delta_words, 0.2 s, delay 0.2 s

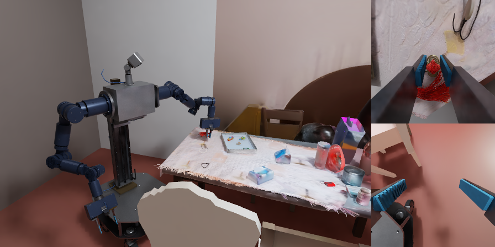R -423 988 1058, 32 89 -33, -70 -1 -72, 92. L 188 791 1851, -8 100 1, -94 -7 -34, 23. Base. Head 46 51. Camera 847, 0 34 94, 100 0 0

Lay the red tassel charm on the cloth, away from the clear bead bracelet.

L right 2 down 35 away 3 tipaway 0 close 23 B500500500
